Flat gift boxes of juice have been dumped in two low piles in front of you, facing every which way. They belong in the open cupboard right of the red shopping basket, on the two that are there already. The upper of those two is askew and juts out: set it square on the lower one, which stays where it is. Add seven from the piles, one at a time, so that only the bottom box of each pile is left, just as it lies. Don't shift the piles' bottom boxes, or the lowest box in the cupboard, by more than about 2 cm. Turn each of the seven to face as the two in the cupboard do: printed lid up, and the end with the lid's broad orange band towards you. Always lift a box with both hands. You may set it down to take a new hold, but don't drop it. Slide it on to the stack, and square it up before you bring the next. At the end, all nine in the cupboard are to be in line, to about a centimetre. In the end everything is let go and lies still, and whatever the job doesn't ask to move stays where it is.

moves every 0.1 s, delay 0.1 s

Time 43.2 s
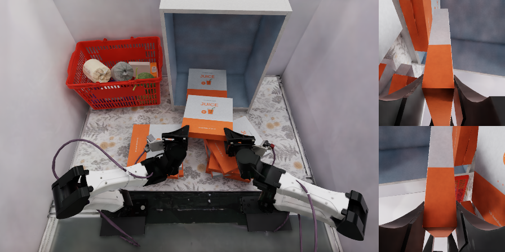C559 R539687360492519598501598481035 L497687362506519598500402519036

R519497506501506500490 L511490496502497499490
R516496505502506500490 L509489496502498499490
R513495504502505501490 L507488496
R510495503502504501490 L504488496
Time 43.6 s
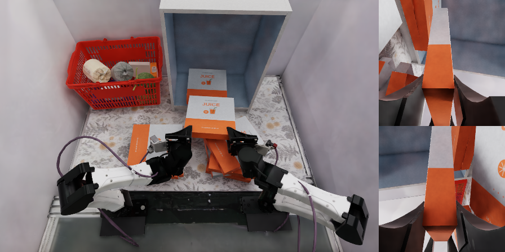C559 R542687361494520598502598480035 L499688362505520598499402520036

R509495502502504501490 L503488496
R509495502503504501490 L503488496503500499490
R509494502503505501490 L503487496503500499490
R509495502503504501490 L503488497
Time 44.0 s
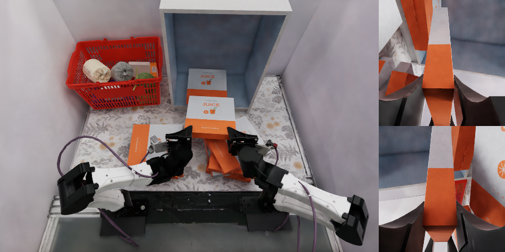C559 R542687361494520598502598480035 L499687362504519598499402519036

R508497503502504501490 L502490498
R507498503502504501490 L501491499
R506499503501504500490 L500494499
R505499502501504500490 L500495500
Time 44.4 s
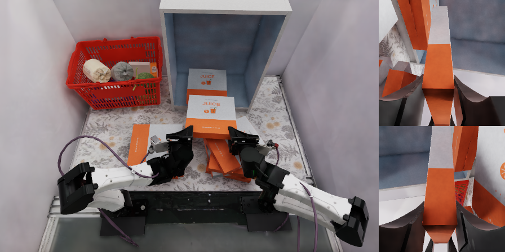C559 R543686361494519598501598481035 L500686361504518598500402518036

R505499502501503500490 L500495500
R505499502501503500490 L499495500
R504499501 L499496500
R503500501 L498497500
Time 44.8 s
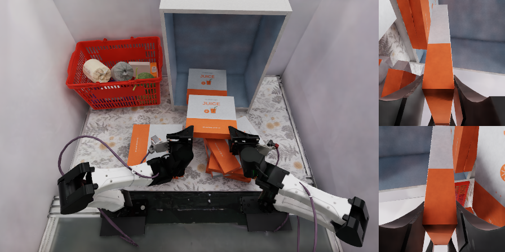C559 R543686361495518598500598482035 L500686361505518598501402518036

R503500501 L498497501
R502500501 L498498501
R502500500 L498498501
R502501500 L498498502
